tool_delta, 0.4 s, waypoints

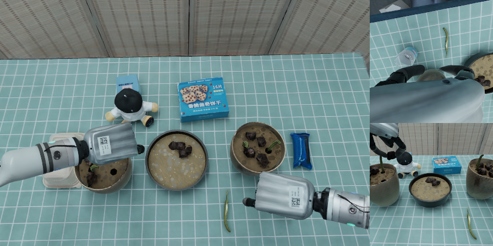R 181 651 72, 0 100 0, -99 0 15, 27, tips 1 104 120, -9 130 143, -13 84 77, -31 89 70, -47 89 61. L -162 654 198, -2 100 9, 97 -1 25, 24, tips -2 94 123, 15 117 150, 17 85 87, 30 82 75, 47 84 65. Camera 861, -1 92 39, 100 1 0

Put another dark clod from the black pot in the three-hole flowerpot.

R500500500500500500505t500500500i500499500l500500500 L507446493500493497476t500500500
